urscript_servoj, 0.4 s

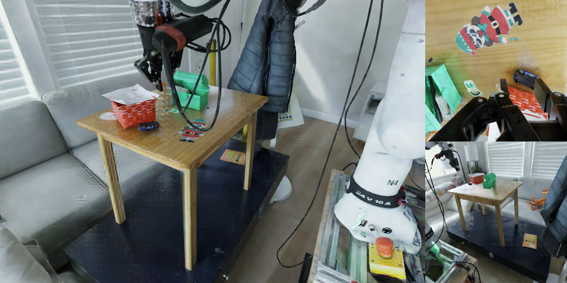R joints -1 5 29 -98 -23 103 45, 568 197 178, 18 -28 -94, 22 95 -24, 36. Camera 142 670 369, 43 -74 -52, -86 -51 0
servoj([-0.0094, 0.0821, 0.5062, -1.7139, -0.4087, 1.7986, 0.7939])
rq_move(150)

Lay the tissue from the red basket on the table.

servoj([0.1207, 0.4838, 0.4830, -1.2321, -0.6426, 1.7144, 0.8683])
